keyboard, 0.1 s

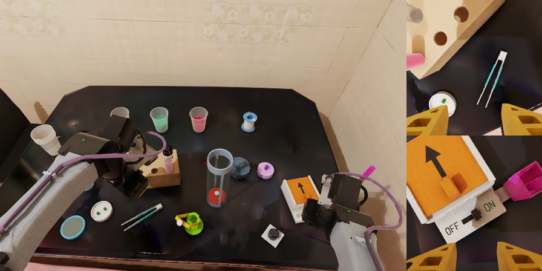R 324 707 300, 17 87 46, 94 0 -35, 30. L -192 620 351, 6 96 27, 80 11 -58, 41. Camera 788, 0 77 64, 100 0 0

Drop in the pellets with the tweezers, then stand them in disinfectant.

R> d1 w1 L> d1 f9 s1 k1 e2 j1 x1
